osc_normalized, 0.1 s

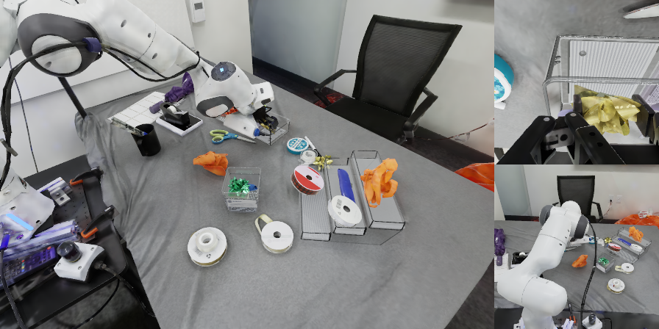R 805 -89 46, 54 11 -84, -21 98 0, 52. Camera 301 -730 599, 38 63 -68, 81 -58 -8

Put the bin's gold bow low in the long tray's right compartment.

[0.009, -0.009, 0.000, -0.005, -0.003, 0.002, 0.59]
